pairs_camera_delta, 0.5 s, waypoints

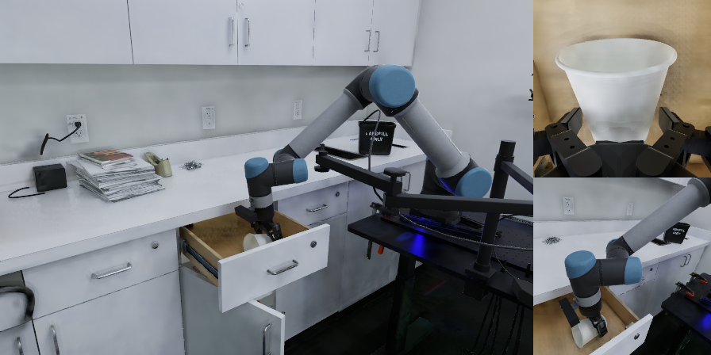R 4 224 1238, 13 91 39, -60 -24 76, 85. Camera 457, 1 -95 -30

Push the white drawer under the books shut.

position x=+0 y=-33 z=-11 rotation rx=-3.4 ry=-1.4 rz=+4.3 grip=+1
